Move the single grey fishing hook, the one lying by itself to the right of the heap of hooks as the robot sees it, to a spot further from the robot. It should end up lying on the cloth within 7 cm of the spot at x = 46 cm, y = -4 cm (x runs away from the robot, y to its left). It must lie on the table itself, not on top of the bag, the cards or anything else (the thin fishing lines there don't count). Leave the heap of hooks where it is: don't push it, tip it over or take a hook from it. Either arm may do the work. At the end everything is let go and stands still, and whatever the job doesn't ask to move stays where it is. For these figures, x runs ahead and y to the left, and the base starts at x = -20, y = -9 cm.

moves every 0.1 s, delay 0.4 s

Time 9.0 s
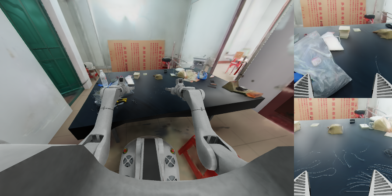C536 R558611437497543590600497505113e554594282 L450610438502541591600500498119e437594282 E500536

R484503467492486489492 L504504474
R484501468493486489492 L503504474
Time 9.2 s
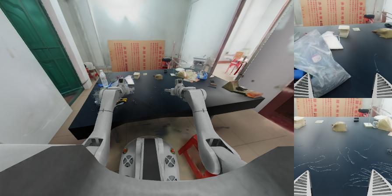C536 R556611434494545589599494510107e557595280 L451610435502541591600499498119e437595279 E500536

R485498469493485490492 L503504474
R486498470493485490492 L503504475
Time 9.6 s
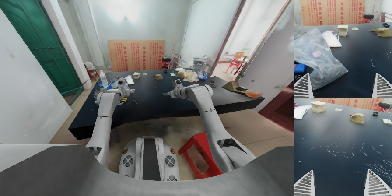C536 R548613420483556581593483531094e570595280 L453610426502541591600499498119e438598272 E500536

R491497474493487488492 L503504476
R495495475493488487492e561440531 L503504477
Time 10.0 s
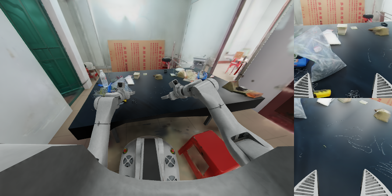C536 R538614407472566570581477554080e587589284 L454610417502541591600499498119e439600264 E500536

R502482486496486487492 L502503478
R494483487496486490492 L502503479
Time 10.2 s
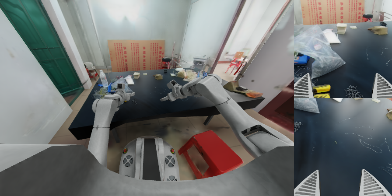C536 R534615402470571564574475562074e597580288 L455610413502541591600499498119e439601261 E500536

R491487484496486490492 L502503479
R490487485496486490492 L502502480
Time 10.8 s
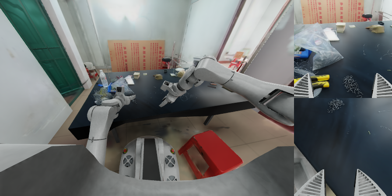C536 R528616384472587541543473586053e608554303 L457609401502541591600499498119e440603251 E500536

R486487489495485491500e486453521 L501501484
R486483493496485491500 L501501485
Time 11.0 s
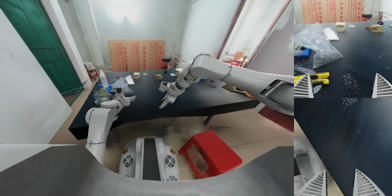C536 R526616380474591534532475592051e607547307 L458609398502541591600499498119e440603248 E500536

R487487493496485492500 L501501486
R490491497498490495500 L500502491
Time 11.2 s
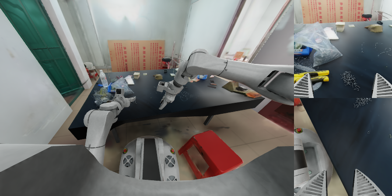C536 R524616375477594525520479596051e605539311 L458609395502541591600499498119e441603245 E500536

R492492497498491495500 L500501492
R494496493496490494500 L500500492
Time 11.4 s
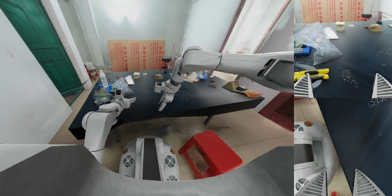C536 R522614372481596519509482598051e602532315 L459608392502541591600499498119e441603242 E500536

R493495495497490494500e484475509 L500501492
R495495499499495497500e490482505 L499502495
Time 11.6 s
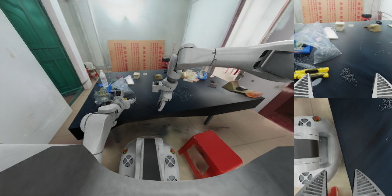C536 R520613371484597516500484599051e599527317 L459608390502542591600499498119e441603241 E500536

R495494499499495498500 L499501495
R496497497498493496500 L499500495
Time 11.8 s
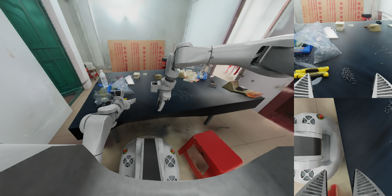C536 R520613369487599511493488599051e596523319 L459608389502542591600499498119e441603240 E500536

R496498496497492495500 L499500494
R495497496497492495500 L499501494
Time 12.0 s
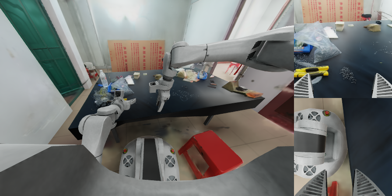C536 R519612368489599509489489599051e594520320 L459608388502542591600499498119e441603239 E500536

R497497498498495497500 L499501496
R498497500498494497500 L499500498
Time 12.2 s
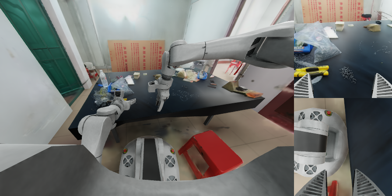C536 R519612367491599507484492598051e592518321 L459608387502542591600499498119e441603238 E500536

R501498501497492495500e485482503 L499499499
R500497502498494496500e488484502
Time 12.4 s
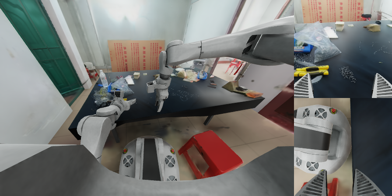C536 R518612366495600504479495598051e589516322 L459607387502542591600499498119e441603238 E500536

R497494503
R499498501
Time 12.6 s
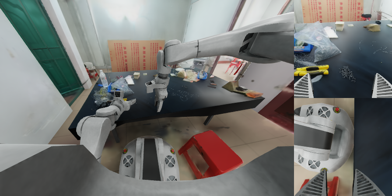C536 R518612366496600502476497597051e587514323 L460607386502542591600499498119e441603237 E500536

hold
hold
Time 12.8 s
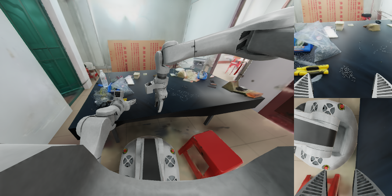C536 R518612366500600500471500596051e585512323 L460607386502542591600499498119e441603238 E500536

hold
B505501501
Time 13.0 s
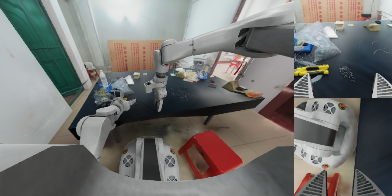C536 R518611366500600500471500596051e584511323 L459607386502542591600499498119e441603238 E500536

B510503501
B515504501
B518505500
B520506500
B521507500
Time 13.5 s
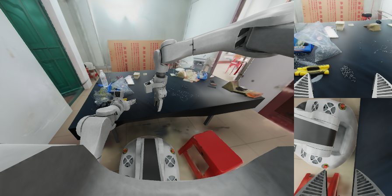C536 R517611366500600500471500596051e584511324 L459607386502542591600500498119e441603238 E500536

B521507500
B521507500
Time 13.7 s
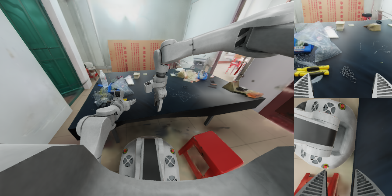C536 R521611361500600500471500596051e587511318 L463607382502542591600500498119e444602234 E500536

B521507500
B521507500
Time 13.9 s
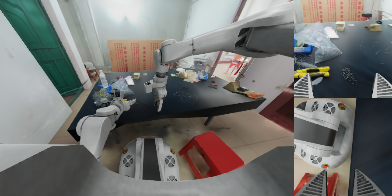C536 R521611361500600500471500596051e587511318 L463607382502542591600500498119e444602234 E500536

B521507500
B521508500
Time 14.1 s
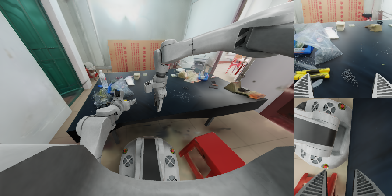C536 R518608365500600500471500596051e585508323 L460605386502542591600500498119e442600238 E500536

B521508500
B521508500
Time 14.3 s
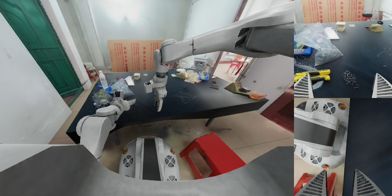C536 R522609364500600500470500595051e589509322 L464605384501542591600500499119e446600235 E500536

B521507500
B521507500
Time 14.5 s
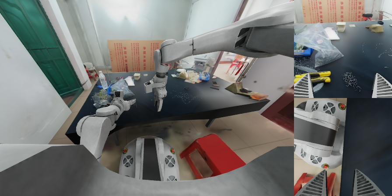C536 R520609366500600500471500596051e586509323 L461605387502542591600500497119e442600239 E500536

B521507500
B520507500
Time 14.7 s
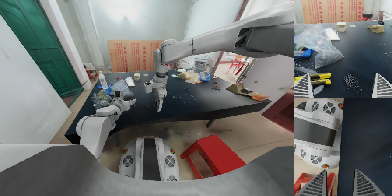C536 R522611364500600500471500596051e588511321 L464607385502542591600500498119e445602236 E500536

B520507500
B520507500
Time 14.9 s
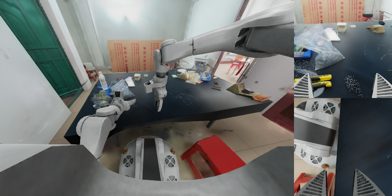C537 R518608361500600500471500596051e584508318 L460604381502542591600500498119e442599233 E500536

B521507500
B521507500
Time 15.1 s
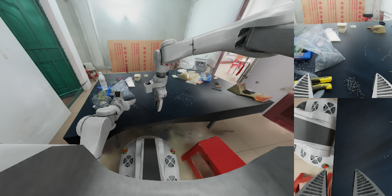C537 R520609365500600500471500596051e586509322 L462605386502542591600500498119e443601238 E500536

B521507500
B521508500
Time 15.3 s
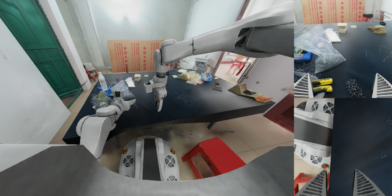C536 R516609365500600500471500596051e583509322 L458605385502542591600500498119e440601237 E500536

B521508500
B521508500
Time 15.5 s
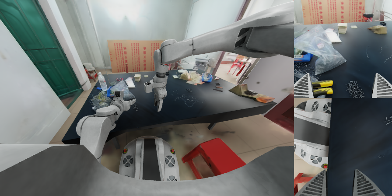C535 R522607368500600500470500595051e589507326 L464604388501542591600500499119e446599240 E500536

B521507500
B521507500
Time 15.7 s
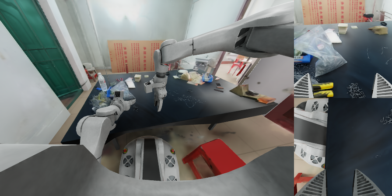C536 R521609368500600500472500596051e587509324 L463605389503542591600500497119e443601241 E500536

B521507500
B521507500
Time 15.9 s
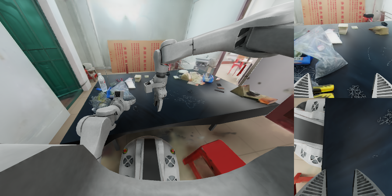C536 R517606367500600500472500596051e583506323 L459603388503542591600500497119e439598240 E500536

B521507500
B521507500
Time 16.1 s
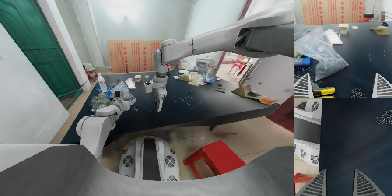C536 R519608366500600500471500596051e585508323 L461604386502542591600500498119e442599238 E500536

B521507500
B521507500
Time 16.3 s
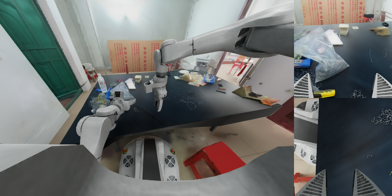C536 R518612368500600500471500596051e584512325 L460608388502542591600500498119e441604240 E500536

B521507500
B521507500
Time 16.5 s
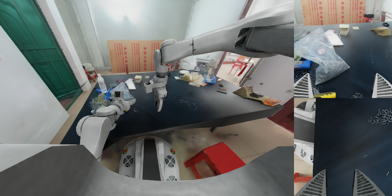C537 R522607364500600500471500596051e589507321 L464604385502542591600500498119e446599237 E500536

B521508500
B521508500
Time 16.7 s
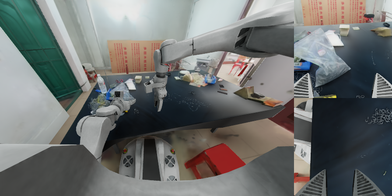C536 R519609368500600500471500596051e585509325 L461605388502542591600500498119e442600240 E500536

B521508500
B521507500
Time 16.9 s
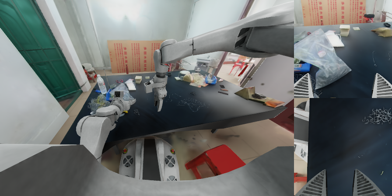C536 R519605370500600500471500596051e585505327 L461601391502542591600500498119e442597243 E500536

B521507500
B521507501
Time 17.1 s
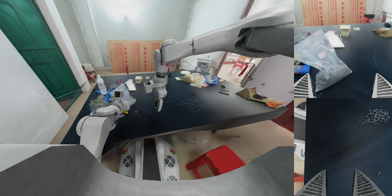C537 R518608366500600500472500596051e584508323 L460604387503542591600500497119e440599239 E500536

B521507501
B521507500
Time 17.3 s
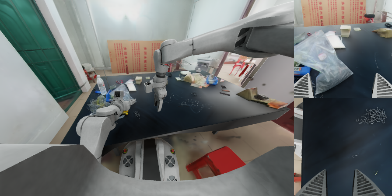C536 R517606365500600500471500596051e583506322 L459602385502542591600500498119e440597237 E500536

B520507500
B520507500
